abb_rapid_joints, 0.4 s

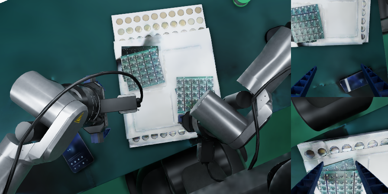R joints -77 -31 102 -123 125 -72 50, 168 -36 35, 0 0 -100, 37 93 0, 72. L joints -42 67 -42 -119 -100 -82 -41, 293 200 134, -5 -20 -98, -97 24 0, 101. Camera 221 106 877, 8 -3 -100, -38 -93 -1
T_ROB_R: MoveAbsJ [-76.9,-31.3,101.8,-122.9,125.2,-72.2,50.2], vmax, fine, tool0;
T_ROB_R: g_MoveTo 71.9;
T_ROB_L: MoveAbsJ [-42.0,67.3,-42.4,-119.2,-100.3,-82.0,-40.7], vmax, fine, tool0;
T_ROB_L: g_MoveTo 101.0;

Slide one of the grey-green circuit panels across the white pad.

T_ROB_R: MoveAbsJ [-78.4,-34.9,102.2,-121.7,123.5,-69.2,43.3], vmax, fine, tool0;
T_ROB_R: g_MoveTo 72.4;
T_ROB_L: MoveAbsJ [-46.5,70.3,-48.4,-119.3,-98.0,-77.6,-41.4], vmax, fine, tool0;
